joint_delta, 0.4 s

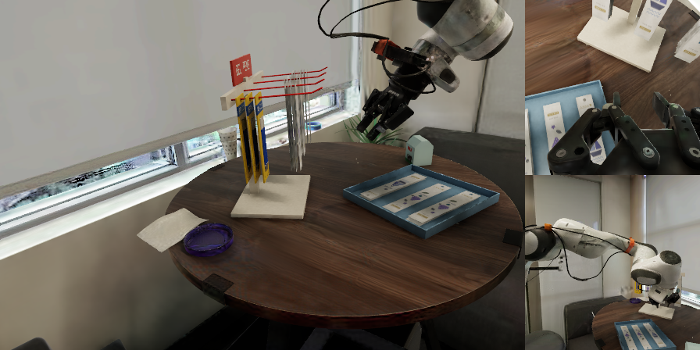R joints -8 14 -10 -102 49 123 77, 694 -89 136, 43 50 -75, 84 -54 12, 47. Camera 302 626 386, 67 -63 -39, -71 -70 -9

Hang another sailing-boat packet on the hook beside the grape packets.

R568484482479235500627499
